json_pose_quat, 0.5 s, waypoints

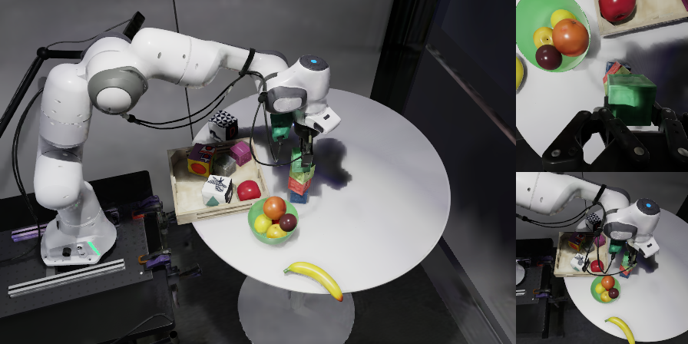R 661 -36 197, 0 0 -100, 26 97 0, 48. Camera 282 -898 1222, 17 63 -76, 96 -27 0
{"arm": {"position": [0.661, -0.036, 0.197], "rotation": [0.001, -0.129, -0.992, -0.001], "gripper": 0.048}}

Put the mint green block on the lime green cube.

{"arm": {"position": [0.659, -0.035, 0.197], "rotation": [0.002, -0.129, -0.992, -0.001], "gripper": 0.084}}
